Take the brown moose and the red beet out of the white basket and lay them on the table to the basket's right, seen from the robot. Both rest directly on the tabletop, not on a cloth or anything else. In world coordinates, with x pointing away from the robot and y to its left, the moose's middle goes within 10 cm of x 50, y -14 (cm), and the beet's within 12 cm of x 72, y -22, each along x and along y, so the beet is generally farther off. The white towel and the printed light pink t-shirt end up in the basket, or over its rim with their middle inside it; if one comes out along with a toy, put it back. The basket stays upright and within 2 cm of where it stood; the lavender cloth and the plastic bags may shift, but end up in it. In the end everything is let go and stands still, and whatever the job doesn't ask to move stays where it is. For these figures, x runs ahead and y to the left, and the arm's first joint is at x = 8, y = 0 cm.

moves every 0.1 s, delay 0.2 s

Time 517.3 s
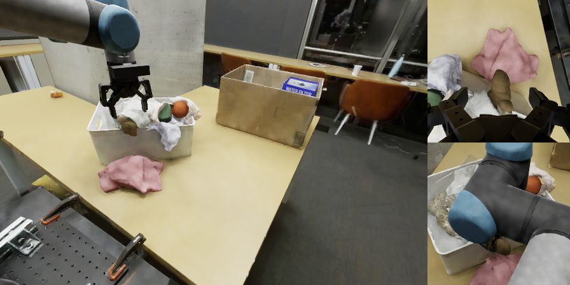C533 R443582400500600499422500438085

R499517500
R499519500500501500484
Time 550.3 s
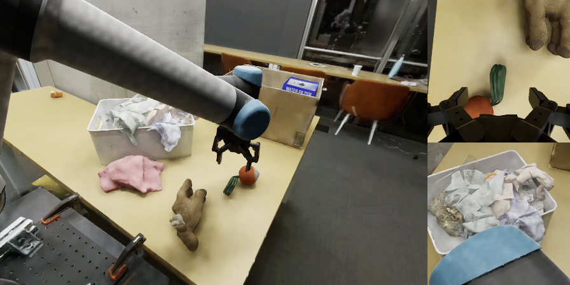C533 R526614382498600495406500534085

hold
hold
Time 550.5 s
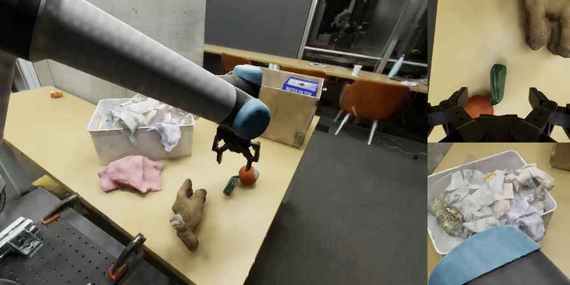C533 R527614382498600495406500534085

hold
hold
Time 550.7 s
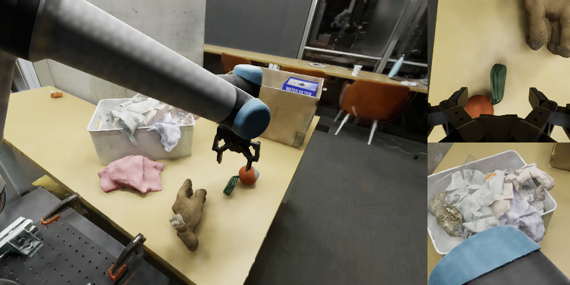C533 R527614383498600495406500534085

hold
hold
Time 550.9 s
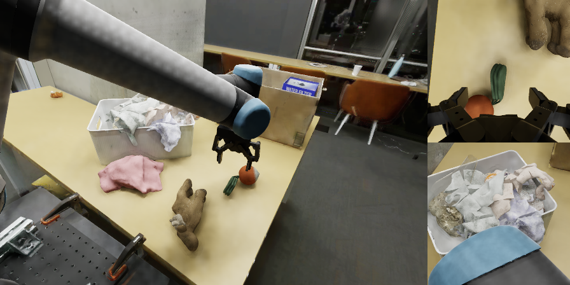C533 R527614383498600495406500534085

hold
hold
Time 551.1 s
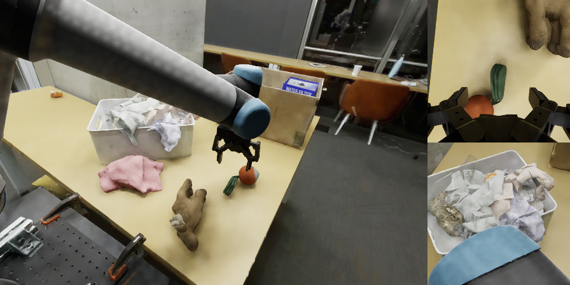C533 R527614383498600495406500534085

hold
hold
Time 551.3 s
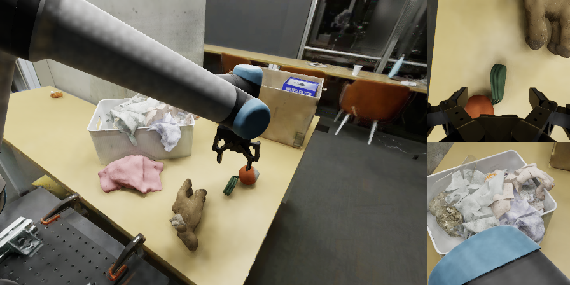C533 R527614383498600495406500534085

hold
hold
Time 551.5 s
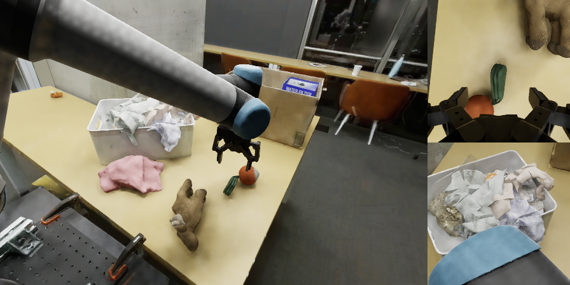C533 R527614383498600495406500534085

hold
hold
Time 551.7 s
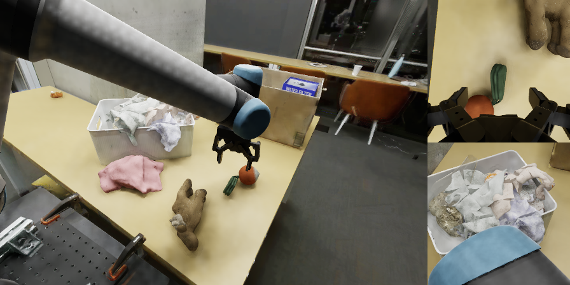C533 R527614382498600495406500534085

done
